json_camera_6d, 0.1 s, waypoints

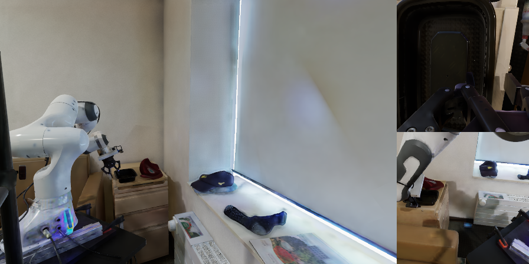R -621 324 1458, 38 92 9, -82 38 -43, 44. Camera 543, 1 -99 -13
{"arm": {"position": [-0.621, 0.324, 1.458], "rotation": [0.433, -0.092, -0.897, -0.819, 0.376, -0.434], "gripper": 0.044}}

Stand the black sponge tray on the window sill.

{"arm": {"position": [-0.617, 0.338, 1.470], "rotation": [0.432, -0.062, -0.900, -0.820, 0.389, -0.421], "gripper": 0.044}}
